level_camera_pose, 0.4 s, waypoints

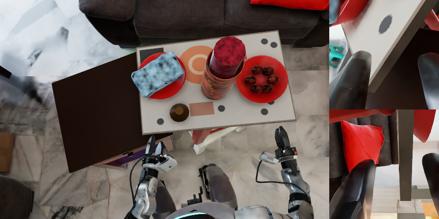R 333 1039 160, -17 1 98, 0 -100 1, 38. L -92 1017 122, 13 31 94, 52 79 -33, 38. Camera 1852, -6 97 22, 100 6 0
R583760290483501598500400501038 L477754281513531594552579467038

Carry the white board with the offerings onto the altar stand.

R583760290483501598500400501036 L476759280499509600513599491036
